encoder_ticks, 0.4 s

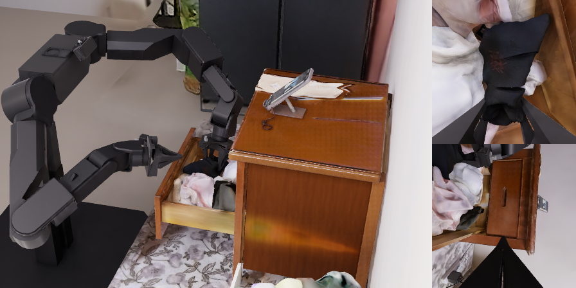R joints -27 50 36 -130 25 27 33, 535 -150 387, 89 43 -14, 13 6 99, 0. L joints 84 -22 -107 65 54 -62 -28, 585 79 212, -14 -29 -95, -93 37 2, 44. Torso joints 169. Base. Camera 1032 -1732 1509, -20 81 -55, 97 24 0
1741,2612,2459,569,2333,2358,2420,0,3002,1799,827,2785,2664,1346,1730,44,169,0,0,2048

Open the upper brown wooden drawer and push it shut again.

1741,2612,2459,569,2333,2358,2420,0,3065,1766,807,2833,2800,1366,1663,0,169,0,0,2048
